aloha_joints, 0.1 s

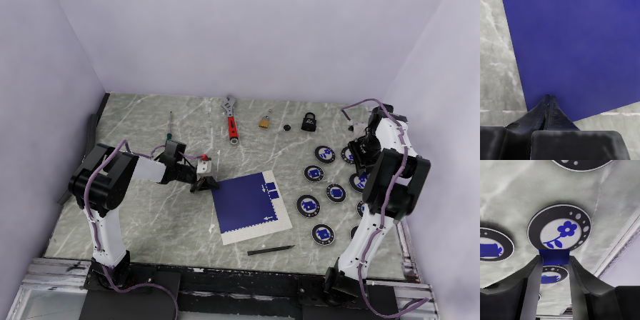R joints -16 122 98 -60 0 -32, 385 -434 67, 11 -3 -99, 27 -96 6, 28. L joints -18 114 50 10 60 50, 319 61 20, 2 -92 -40, -100 -2 0, 0. Camera -133 -42 920, 53 3 -85, 6 -100 1
[-0.309, 1.984, 0.869, 0.167, 1.046, 0.876, 0.00, -0.279, 2.127, 1.712, -1.051, 0.004, -0.555, 0.32]

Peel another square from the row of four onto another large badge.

[-0.305, 2.004, 0.859, 0.116, 0.988, 0.879, 0.00, -0.303, 2.178, 1.728, -1.066, 0.012, -0.623, 0.00]
